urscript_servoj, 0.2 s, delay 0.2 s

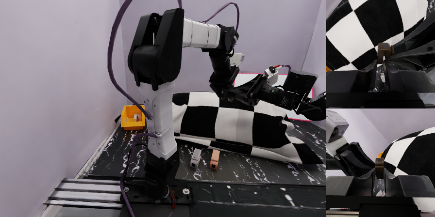R joints 48 81 33 55 6 45, 288 22 238, 74 66 11, 53 -48 -70, 24. L joints -41 83 82 -46 0 2, 286 66 231, 53 -43 -73, -66 -75 -4, 19. Camera -330 279 406, 93 5 -37, 5 -100 1
servoj([0.8343, 1.4210, 0.5699, 0.9635, 0.1002, 0.7891]) # right
rq_move(183) # right
servoj([-0.7076, 1.4542, 1.4292, -0.8007, -0.0064, 0.0434]) # left
rq_move(200) # left

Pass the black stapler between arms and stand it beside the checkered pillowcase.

servoj([0.7022, 1.3198, 0.5651, 0.7869, 0.0323, 0.7945]) # right
rq_move(255) # right
servoj([-0.7051, 1.4487, 1.4212, -0.7922, 0.0080, 0.0387]) # left
rq_move(201) # left
